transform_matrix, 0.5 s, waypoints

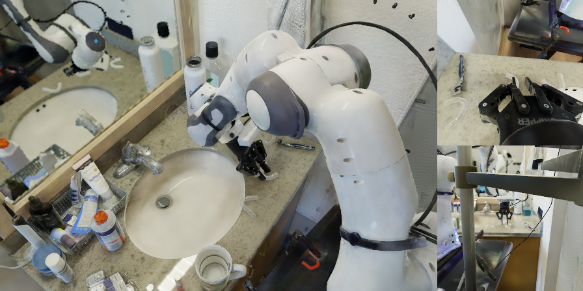R 414 -198 31, -69 -18 -70, -28 96 2, 32. Camera 56 347 942, 46 -44 -77, -69 -72 0
matrix: -0.670 -0.276 -0.689 0.414 -0.206 0.961 -0.185 -0.198 0.713 0.018 -0.701 0.031; gripper: 0.032

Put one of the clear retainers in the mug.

matrix: -0.669 -0.309 -0.675 0.413 -0.219 0.951 -0.219 -0.205 0.710 0.002 -0.704 0.012
